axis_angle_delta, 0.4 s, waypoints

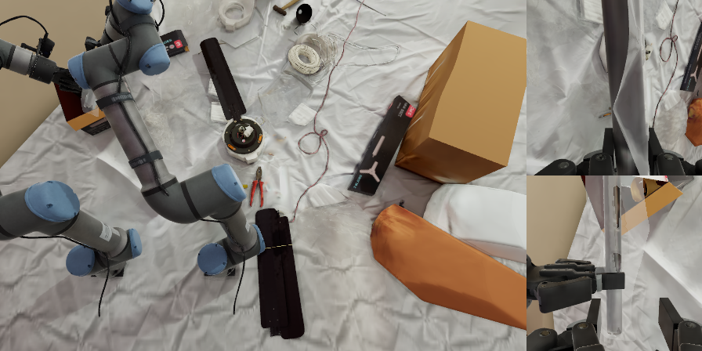R 574 43 588, 0 64 -77, -1 -77 -64, 44. L 561 136 493, -1 -70 -72, -2 -72 70, 23. Camera -15 -449 1318, 30 0 -95, -1 -100 0

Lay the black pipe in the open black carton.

right position: 0.0 0.0 0.0; rotation: -0.24 -0.20 0.95 0.5; gripper: 4.4
left position: 11.8 19.1 -15.2; rotation: 1.00 0.05 -0.04 19.0; gripper: 0.0
